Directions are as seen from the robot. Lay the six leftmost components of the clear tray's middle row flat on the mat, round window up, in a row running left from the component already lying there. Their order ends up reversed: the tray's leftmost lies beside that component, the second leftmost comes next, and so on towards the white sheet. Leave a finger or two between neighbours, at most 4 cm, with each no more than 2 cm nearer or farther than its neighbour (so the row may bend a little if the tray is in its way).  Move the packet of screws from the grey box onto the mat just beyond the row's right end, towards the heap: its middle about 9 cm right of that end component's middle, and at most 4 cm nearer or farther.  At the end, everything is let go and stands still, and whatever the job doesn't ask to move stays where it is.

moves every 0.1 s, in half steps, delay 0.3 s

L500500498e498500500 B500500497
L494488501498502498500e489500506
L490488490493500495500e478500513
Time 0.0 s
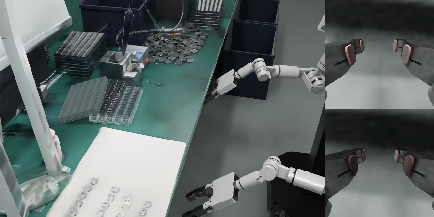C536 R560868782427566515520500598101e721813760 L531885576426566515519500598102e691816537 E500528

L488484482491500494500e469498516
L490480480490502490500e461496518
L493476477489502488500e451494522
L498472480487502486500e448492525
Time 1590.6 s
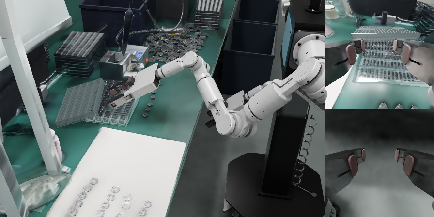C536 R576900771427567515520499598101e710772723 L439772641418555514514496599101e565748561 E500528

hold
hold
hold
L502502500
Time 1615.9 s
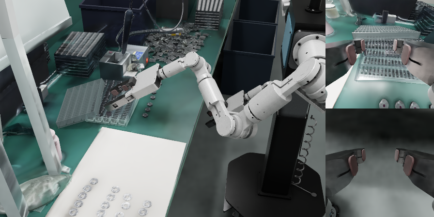C536 R577900771427567515520499598101e710772723 L440773639418556514514496599101e565749560 E500528

hold
L498500502
L497500505
L497500505
L499500504
L499500504
L497500505
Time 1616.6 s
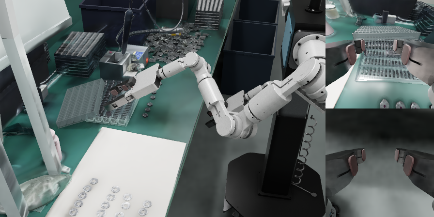C536 R577900771427567515520499598101e710772723 L440772640418556514514496599101e565748560 E500528

L499500504
L501500504
L501502504
L501502504
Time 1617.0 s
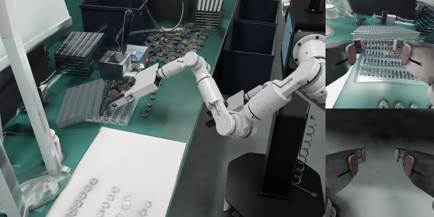C536 R577900771427567515520499598101e710772723 L440773641418556514514496599101e565748560 E500528

L501502504
hold
hold
hold
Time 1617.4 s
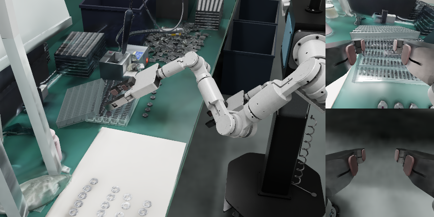C536 R577900771427567515520499598101e710772723 L440773641418556514514496599101e565748561 E500528

hold
L500502500
L502504500
L502506502
L502506502
L502504500
L500504500
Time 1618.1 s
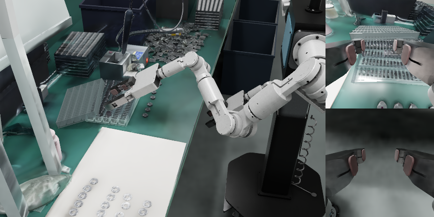C536 R577900771427567515520499598101e710772723 L440773641418556514514496599101e565748561 E500528

L500504500
L500506500
L500506500
L500504500
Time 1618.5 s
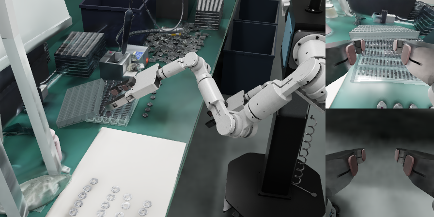C536 R577900771427567515520499598101e710772723 L440774642418556514514496599101e566749561 E500528

L500506500
L500506500
hold
L500504500
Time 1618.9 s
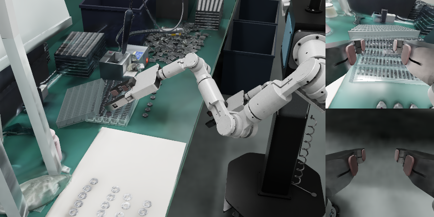C536 R577900771427567515520499598101e710772723 L440775642418556514514496599101e566749561 E500528

L500506500
hold
hold
hold
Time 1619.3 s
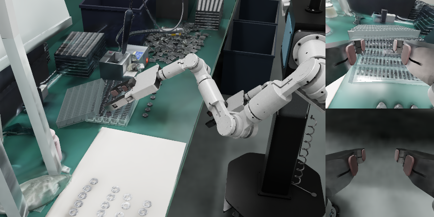C536 R577900771427567515520499598101e710772723 L440775642418555514514496599101e566749561 E500528

hold
L501502496
L499502496
hold
L498502498
hold
